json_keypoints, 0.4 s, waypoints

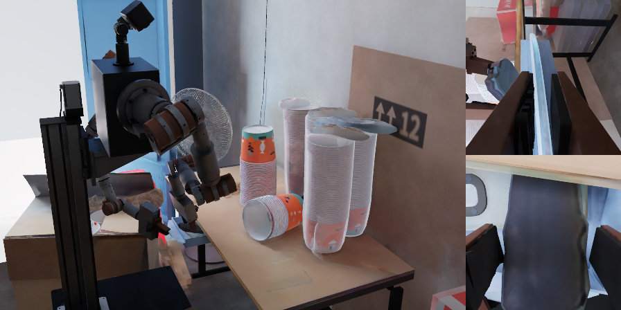R 190 65 11, 26 10 -96, 14 -99 -6, 59. L 104 126 -34, 50 -85 -15, -9 12 -99, 9. Camera -334 -1717 992, 35 87 -34, 93 -37 0
{"right": {"points": [158.6, 53.1, 126.2, 184.4, 103.9, 13.5, 195.6, 26.1, 8.5]}, "left": {"points": [44.0, 228.5, -16.5, 102.6, 127.8, -48.7, 105.2, 124.3, -19.8]}}

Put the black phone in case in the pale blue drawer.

{"right": {"points": [162.1, 51.8, 107.6, 201.9, 101.6, -0.7, 213.2, 27.7, -4.7]}, "left": {"points": [45.3, 228.6, -16.0, 103.8, 127.6, -46.2, 106.1, 124.6, -22.3]}}
